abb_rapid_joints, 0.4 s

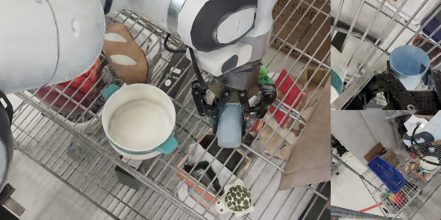R joints 17 76 -37 -57 23 106 133, 681 -101 24, -32 -23 -92, 58 -82 0, 45. Camera 323 -244 912, 32 26 -91, 62 -78 0
MoveAbsJ [16.9,75.9,-36.8,-57.1,22.8,106.0,133.5], vmax, fine, tool0;
g_MoveTo 44.5;

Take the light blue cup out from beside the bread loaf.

MoveAbsJ [16.6,77.7,-37.0,-54.6,22.0,103.3,134.3], vmax, fine, tool0;
g_MoveTo 4.5;
